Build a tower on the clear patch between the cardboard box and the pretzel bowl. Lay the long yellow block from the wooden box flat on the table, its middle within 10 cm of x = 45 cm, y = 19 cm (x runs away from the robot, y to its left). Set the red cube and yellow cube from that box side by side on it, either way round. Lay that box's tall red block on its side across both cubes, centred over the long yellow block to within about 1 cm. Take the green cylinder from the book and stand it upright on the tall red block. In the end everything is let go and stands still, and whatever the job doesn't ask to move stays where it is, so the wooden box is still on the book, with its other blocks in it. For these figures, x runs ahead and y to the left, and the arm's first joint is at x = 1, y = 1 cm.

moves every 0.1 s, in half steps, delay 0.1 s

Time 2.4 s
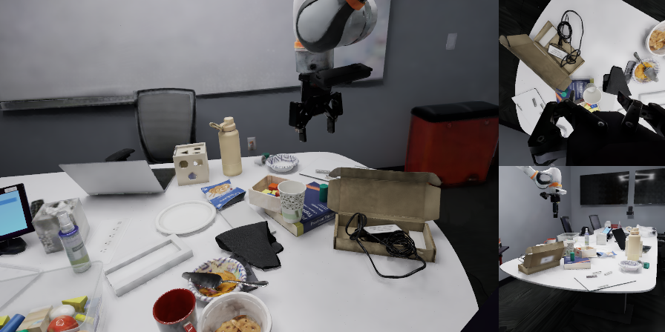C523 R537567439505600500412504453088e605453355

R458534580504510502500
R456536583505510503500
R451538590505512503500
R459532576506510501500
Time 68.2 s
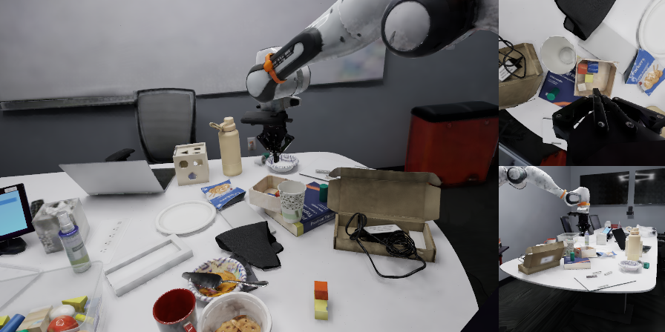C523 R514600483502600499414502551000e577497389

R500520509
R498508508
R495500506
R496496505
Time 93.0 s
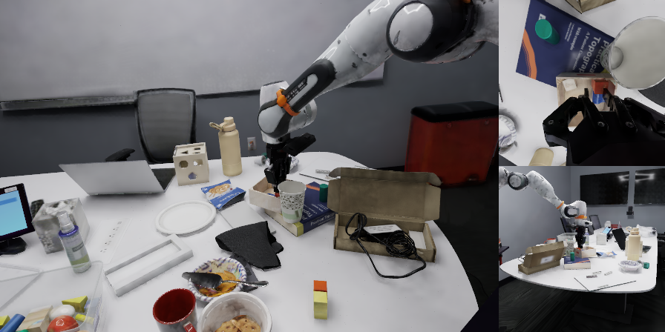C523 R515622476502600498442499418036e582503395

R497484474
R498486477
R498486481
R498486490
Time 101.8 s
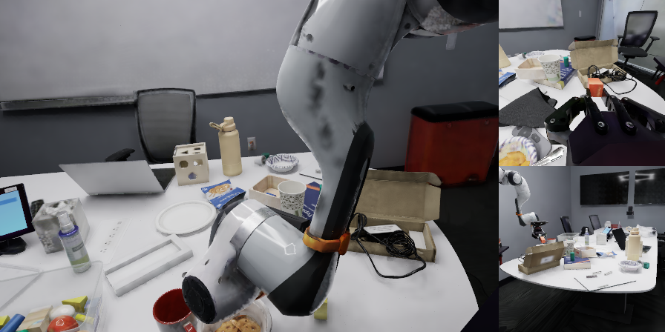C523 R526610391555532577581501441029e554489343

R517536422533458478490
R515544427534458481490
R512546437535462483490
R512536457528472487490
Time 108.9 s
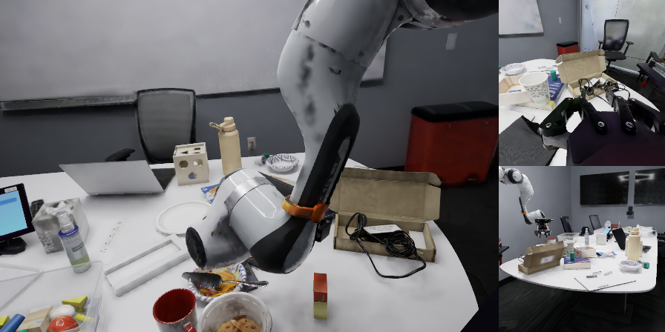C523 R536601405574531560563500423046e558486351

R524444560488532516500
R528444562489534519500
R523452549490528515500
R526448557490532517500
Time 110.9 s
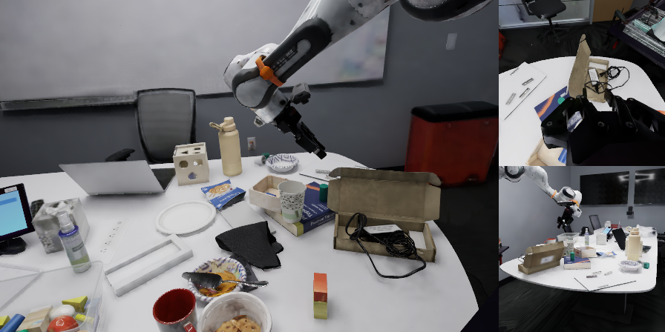C523 R546582453568573491486501401043e575486380

R517488557499534511500
R519488567503538512500
R518490573504540515500
R516488559504536511500
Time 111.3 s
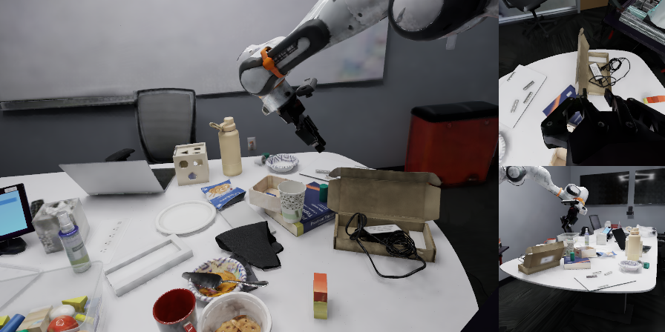C523 R548582463559578482471500404043e577493387

R519494567505540513500
R519500571507544514500
R516502559506538512500
R519522558507540512500
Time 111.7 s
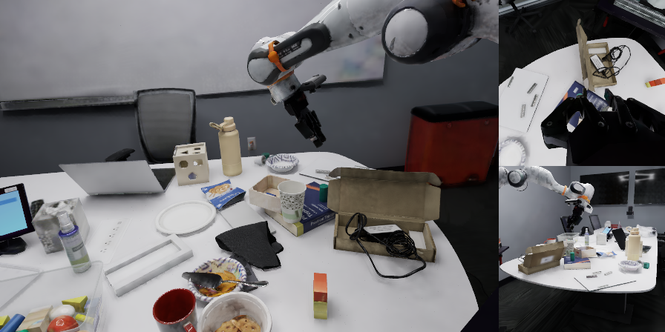C523 R549582474548584475456499410043e580503394

R519542553509544513500
R515536538506538510500
R517550526510540511500
R514562513512544512500e534454507
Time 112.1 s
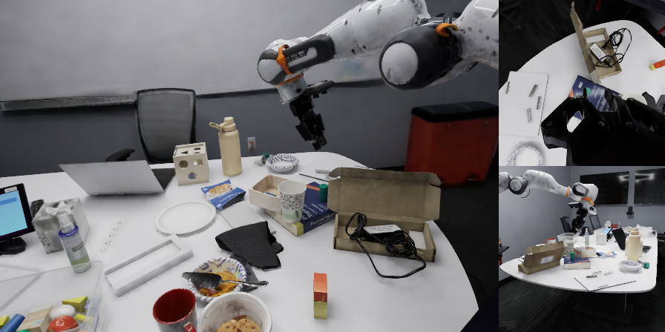C523 R551589481538588471442498419043e583513399

R512548503510538511500e529434500
R515554487510542511500
R518554475510546511500
R518534471509538509500
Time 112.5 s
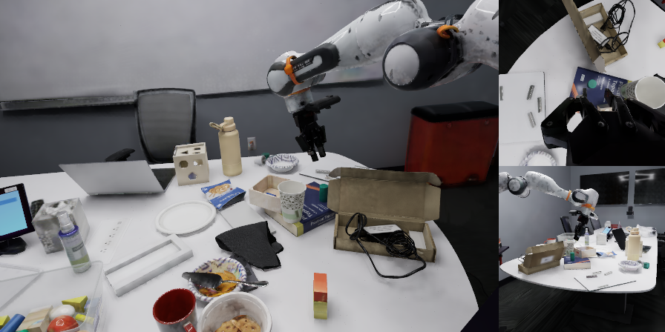C523 R550602485527592473429500429043e586513401

R521534466509540509500
R521534466509540509500
R521532466507538508500
R523528465506534507500
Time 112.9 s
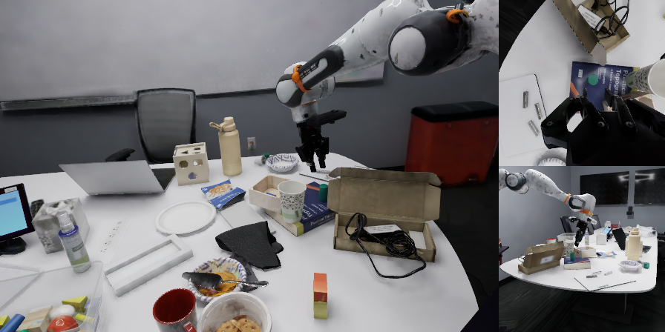C523 R550612485517596476418500442043e588507400

R523520465505528504500
R521512466505524504500
R520504467503522504500
R519498469501516503500
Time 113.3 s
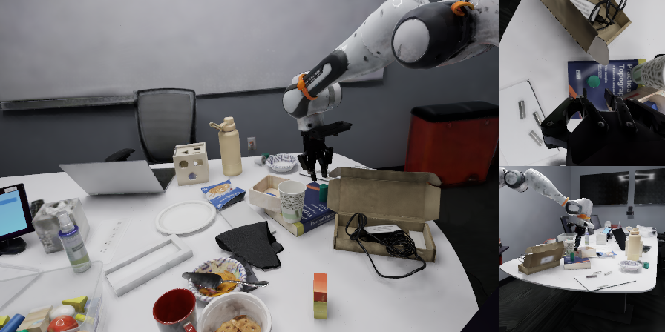C523 R550620484511597478413500451043e589505400

R520494472499512502500
R519492474498510499500
R518492475498508499500
R519488474498508499500
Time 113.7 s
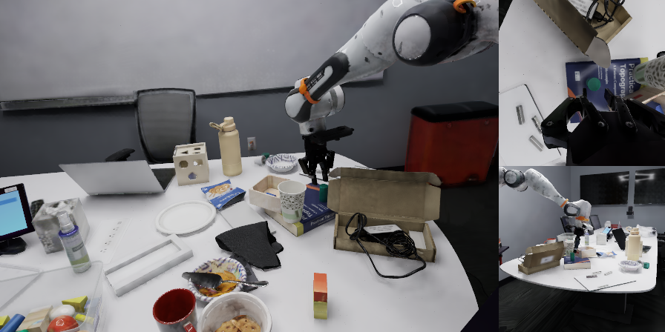C523 R551623483510597479411499454043e589503400

R518484471497508501500
R517480473497508501500
R517478475497506501500
R516476476498506499500
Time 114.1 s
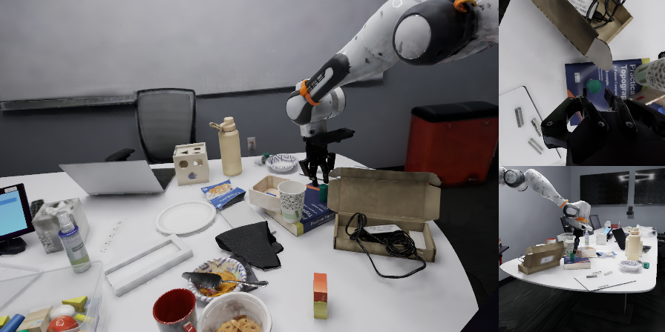C523 R551624482510597479411499455043e589503400

R515476478498506499500
R515476478498506499500
R515478478498506499500
R515480478498506499500
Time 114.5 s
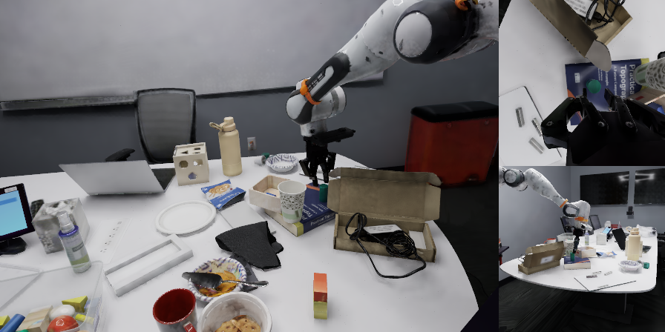C523 R551623482510597479411499455043e589502399

R515488478
R514498480
R508508484
R504512491
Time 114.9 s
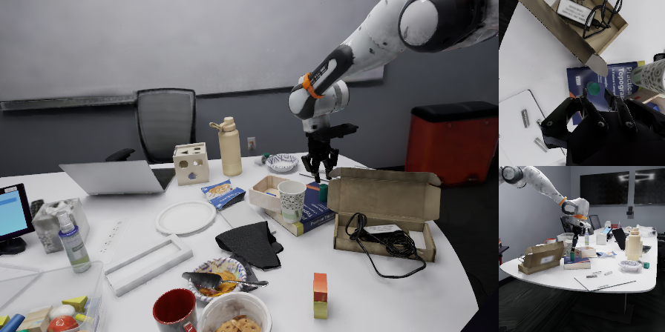C523 R553620480510597479410500457043e590498398

R499510497
R498504504
R498502508
R498500508
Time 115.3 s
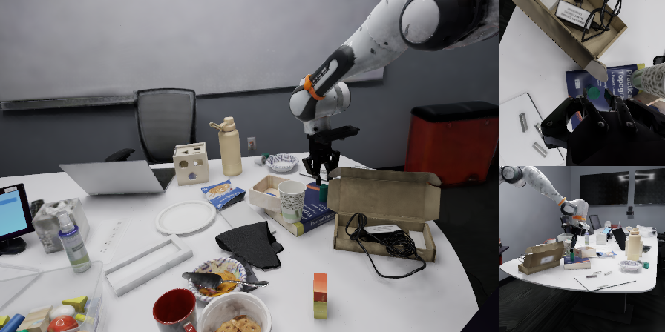C523 R553621478509597478409499457043e591497398

R498500508
R498500508
R498500508
R499502506
R500502504
R501504503
R502506501
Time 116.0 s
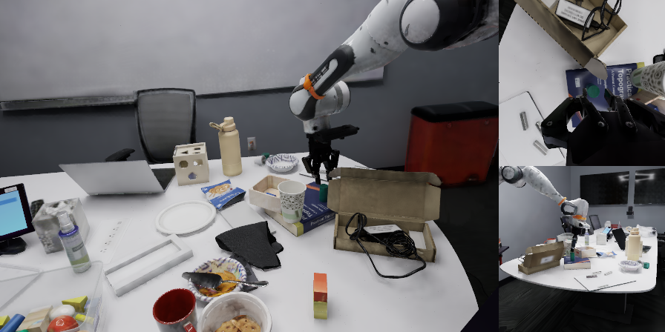C523 R553620479509597479410499457043e591497398

R502506501
R502504501
hold
hold
hold
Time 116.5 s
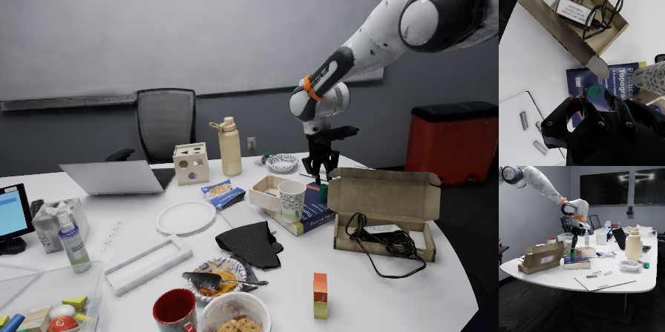C523 R553621480509597479410499457043e591498398

hold
R500498496
R500498496
R499504502
R497512507
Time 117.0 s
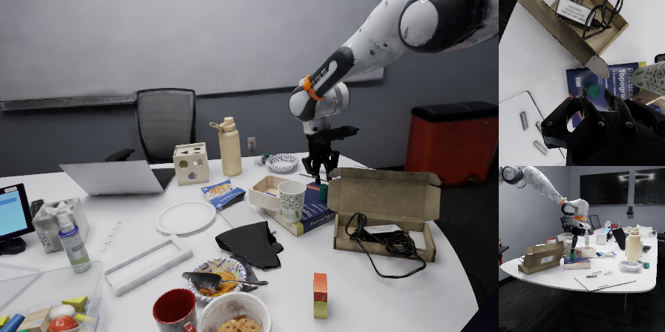C523 R553621480510597478410499457043e591498398

R498520508
R499526506
R498530504
R497528505
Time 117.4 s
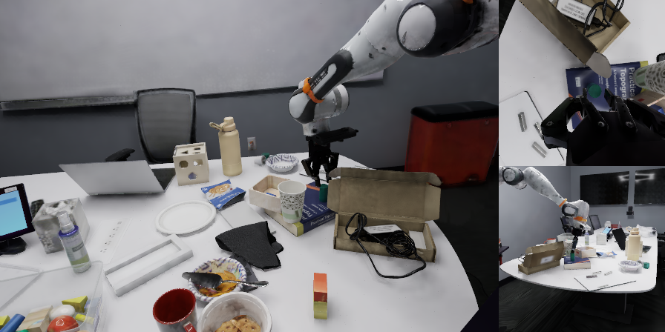C523 R553623480510597478410499457043e590500399

R497522505
R497520505
R497520505
R497516505
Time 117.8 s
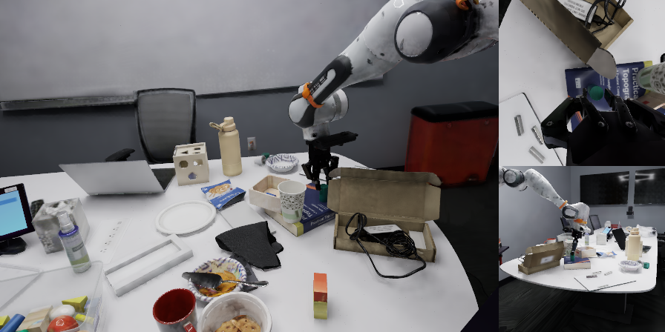C523 R553626480510597477410499457043e590503400

R498514504
R499514502
R498510504
R497508505
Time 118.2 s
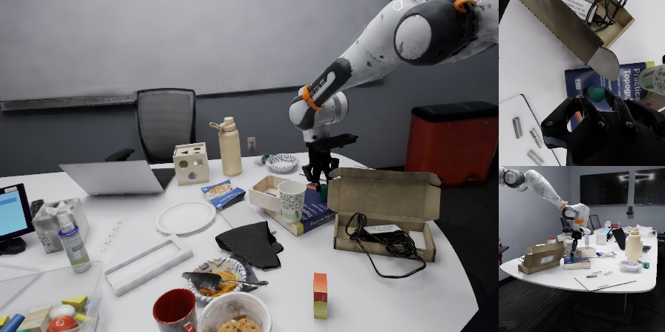C523 R554628479511597476410500457043e590504400

R497506505
R496506505
R496506505
R497506505
R498506504
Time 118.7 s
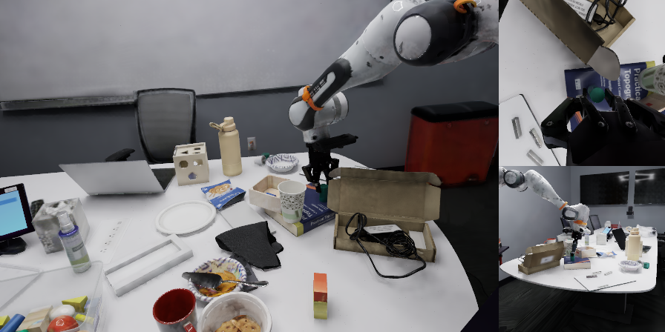C523 R553628479510597477410499457043e590504400

R500504500
hold
hold
hold
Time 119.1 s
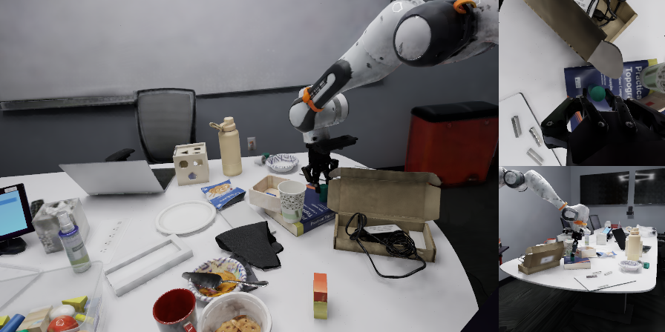C523 R553629480510597478410500457043e590504400

R501496498
R501496498
R501494498
R501494498
R501494498
R501496498497500501460
R501496498497500501460
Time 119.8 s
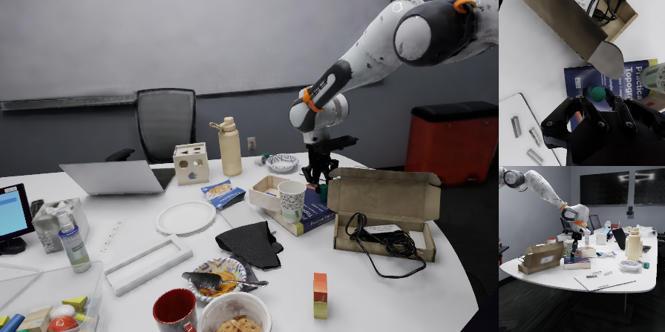C523 R553629480510597478410500457041e590504400

R499496497497500501460
R500498496497500501471
R500498496498500499472
R500498496498500499472
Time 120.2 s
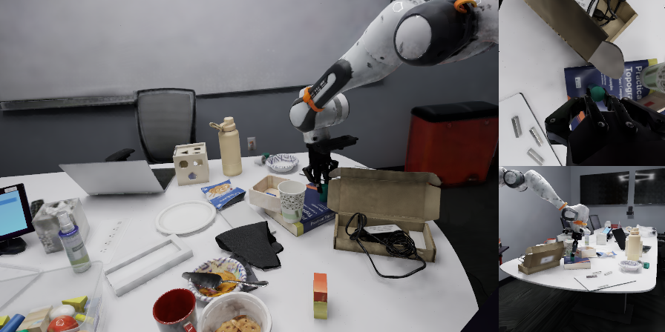C523 R553629480509597478410499457029e590504400

R500498496
R500498496
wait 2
R500482500
R500466500
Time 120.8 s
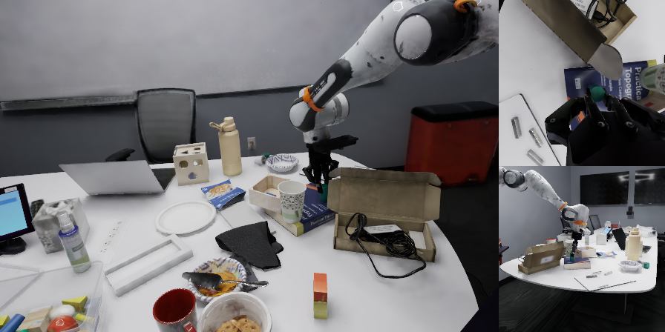C523 R553629480510597478410499457029e590503400

R499444502
R500428500
R501402498
R504380495
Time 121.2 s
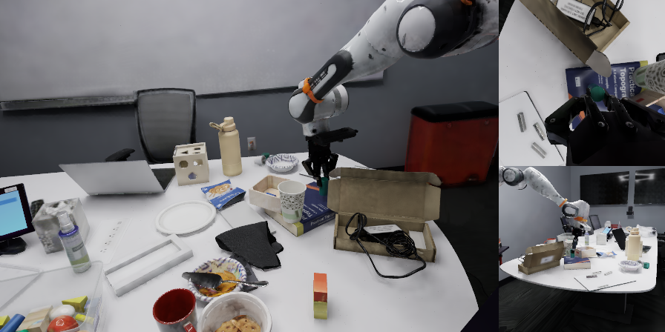C523 R553621480510597478410499457029e591499399

R505364494
R506354492
R504358473
R499368455
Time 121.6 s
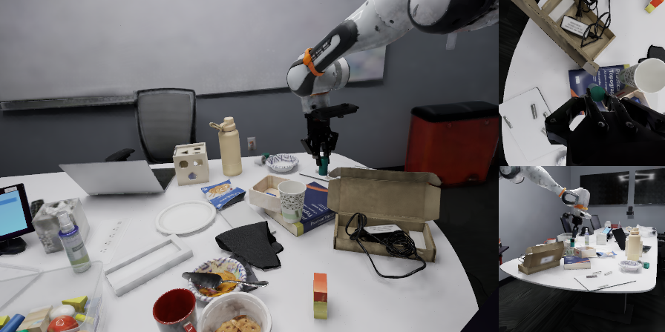C523 R552601480509597477410498457029e593489394

R493410430
R485448411
R481478400
R480496398
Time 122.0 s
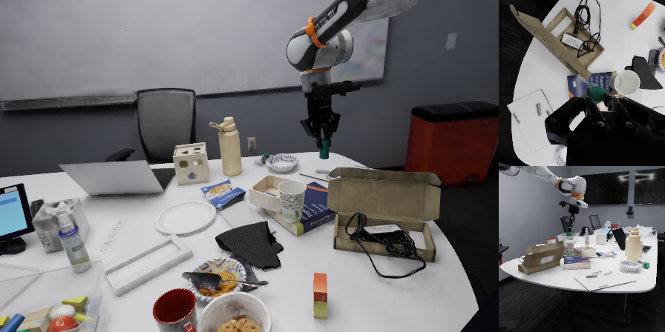C523 R550585471509597476410498457029e595477387

R480504402
R480506406506502501490
R481504409506502501490
R481502409506502501490
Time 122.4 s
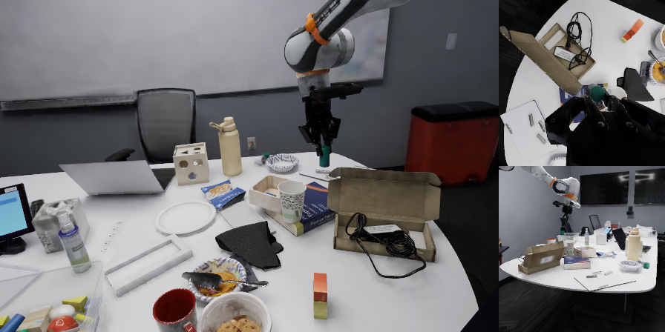C523 R547585455511596475410499456029e595469379

R479502410508502502490
R478504412508504502490
R475506413507504503490
R475508413507504503490
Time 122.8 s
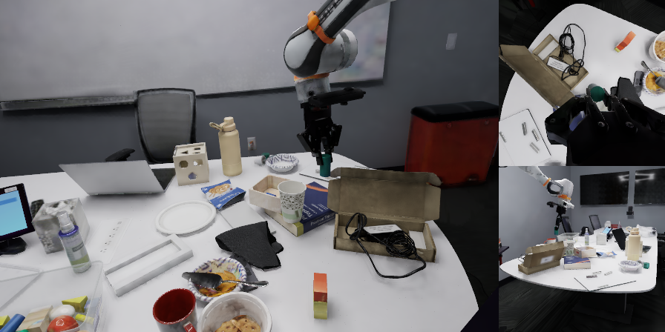C523 R544585440512596475410500456029e596463371

R474512415507504503490
R472516414506504505490
R470518415506504505490
R469520417506504505490
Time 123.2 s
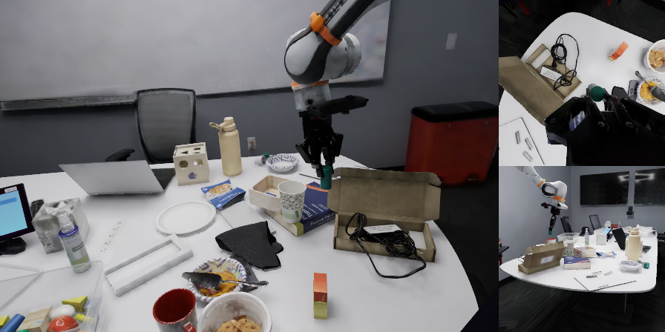C523 R541587426513596475411501455029e597459365

R470522419506506505490
R468524418506506505490
R469528421506506505490
R467530420506504507490
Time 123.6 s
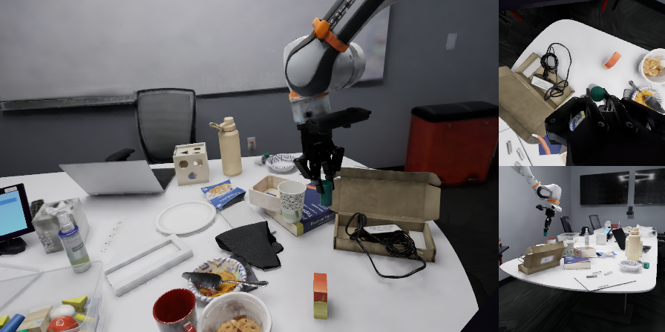C523 R538591412514596475411501455029e597457359

R466530422506504507490
R466530422506506507490
R465530424506506507490
R464530423506506507490
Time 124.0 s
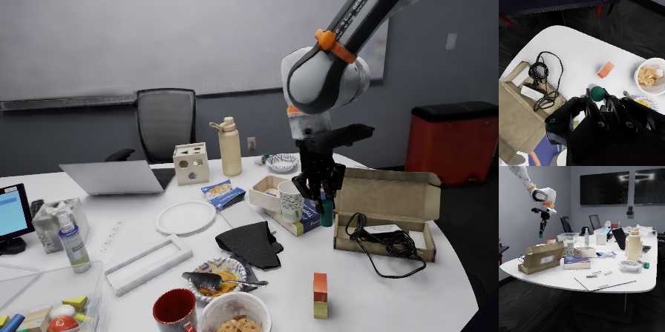C523 R536596398514596475411501455029e597456356

R465538426505506504490
R465544430505506504490
R464548436504504506490
R469540459504504506490
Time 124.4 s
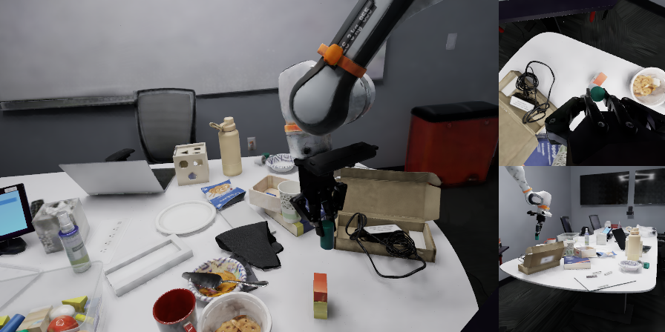C523 R533601385514596476411502455029e595456353

R470548475504506506490
R472552489504506506490
R471554495502506505490
R470552497502506505490
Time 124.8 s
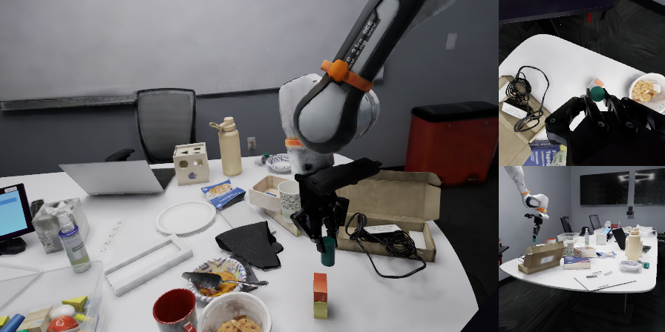C523 R532607379514596477411502455029e593456353

R468548498502506505490
R469536501502506505490
R470530503502504505490
R470528508502504505490
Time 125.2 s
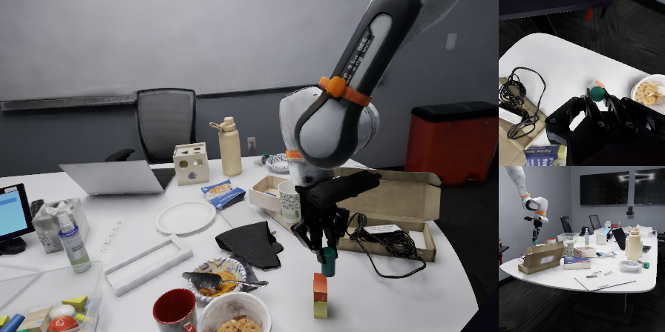C523 R532612377514596477411502455029e590459355

R469528510502504505490
R471530510502504505490
R471532510502504505490
R468530511502504505490
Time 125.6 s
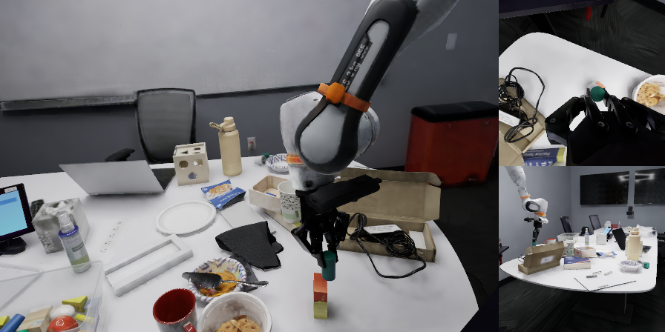C523 R532614377514596476410502455029e589460356

R468524511502504505490
R468518511504504506490
R467514513504504506490
R467512513504504506490
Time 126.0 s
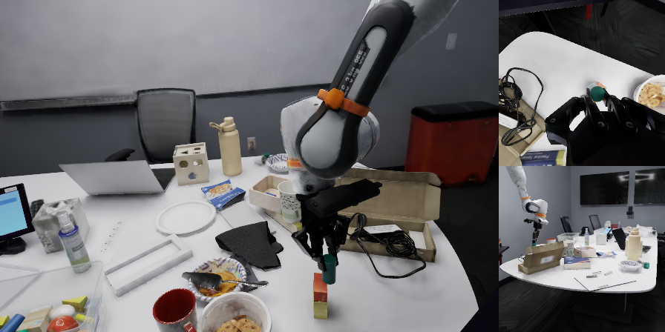C523 R533616377514596476410502456029e588461357

R470512512502504505490
R475512510
R483510507
R490508506
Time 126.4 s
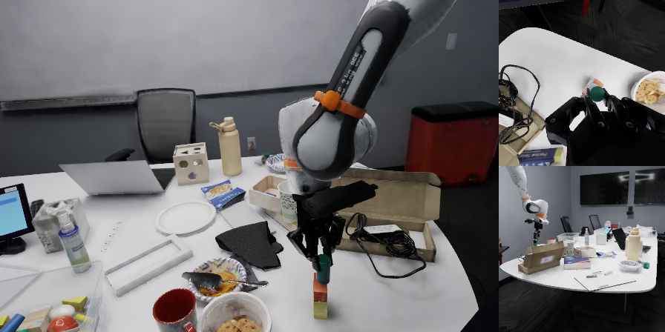C523 R529617377511597477410500457029e587461358

R496504505
hold
R504496502
R504496500
